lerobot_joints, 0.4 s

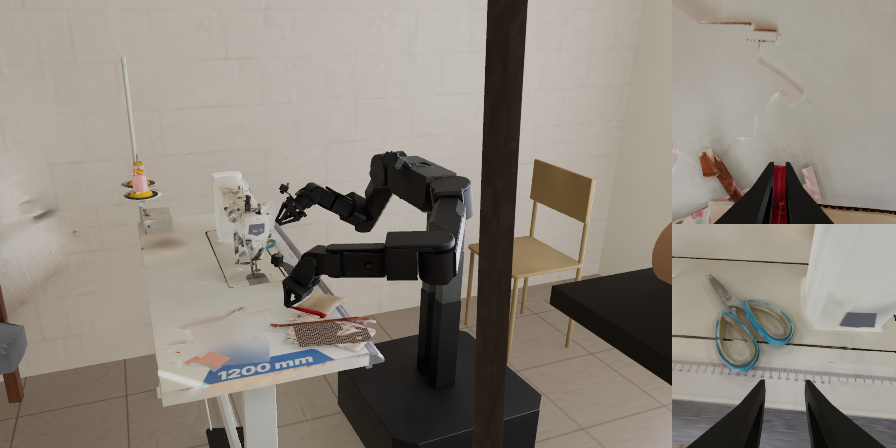R joints 3 43 -10 -129 -41 -17 68, 491 -351 64, 82 4 -57, 5 -100 0, 30. L joints 79 -53 -86 84 82 -18 -55, 644 249 48, 34 -37 -86, -76 -65 -1, 8. Torso joints 160. Base. Camera 1058 1638 805, -35 -87 -34, -93 37 0
{"right_j1.pos": 2.9, "right_j2.pos": 42.5, "right_j3.pos": -10.2, "right_j4.pos": -129.3, "right_j5.pos": -41.4, "right_j6.pos": -16.8, "right_j7.pos": 67.8, "right_grip.pos": 30, "left_j1.pos": 79.5, "left_j2.pos": -52.8, "left_j3.pos": -85.7, "left_j4.pos": 83.9, "left_j5.pos": 81.8, "left_j6.pos": -18.0, "left_j7.pos": -54.6, "left_grip.pos": 8, "t1.pos": 160.0, "forward.pos": 0.0, "left.pos": 0.0, "turn_left.pos": 0.0}

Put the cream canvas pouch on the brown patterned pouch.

{"right_j1.pos": 3.9, "right_j2.pos": 42.5, "right_j3.pos": -12.7, "right_j4.pos": -127.6, "right_j5.pos": -37.9, "right_j6.pos": -20.3, "right_j7.pos": 68.1, "right_grip.pos": 30, "left_j1.pos": 78.5, "left_j2.pos": -55.2, "left_j3.pos": -83.0, "left_j4.pos": 77.7, "left_j5.pos": 81.8, "left_j6.pos": -27.3, "left_j7.pos": -54.8, "left_grip.pos": 0, "t1.pos": 160.0, "forward.pos": 0.0, "left.pos": 0.0, "turn_left.pos": 0.0}
